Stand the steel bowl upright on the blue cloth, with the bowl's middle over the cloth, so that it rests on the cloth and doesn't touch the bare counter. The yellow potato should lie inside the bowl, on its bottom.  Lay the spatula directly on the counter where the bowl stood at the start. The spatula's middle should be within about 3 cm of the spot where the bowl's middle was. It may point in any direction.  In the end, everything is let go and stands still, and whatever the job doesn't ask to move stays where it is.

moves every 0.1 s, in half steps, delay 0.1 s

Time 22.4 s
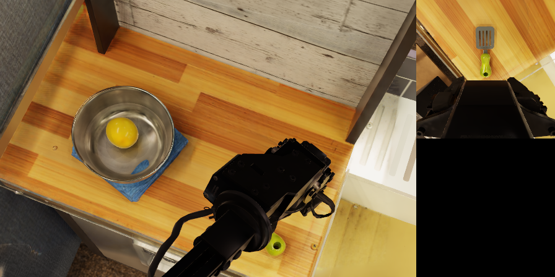C570 R513669289501600500414500448049

hold
hold
hold
hold
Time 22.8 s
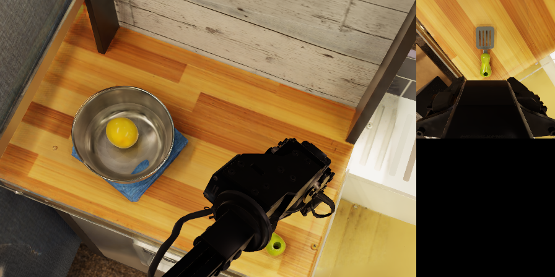C570 R513669289501600500414500448049

hold
hold
hold
hold
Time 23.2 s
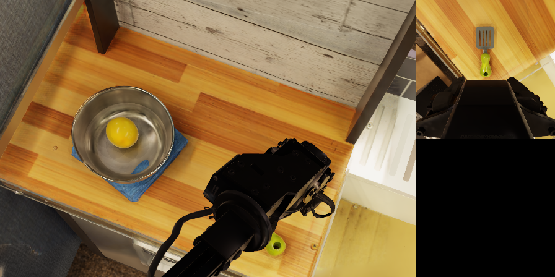C570 R513669289501600500414500448049

hold
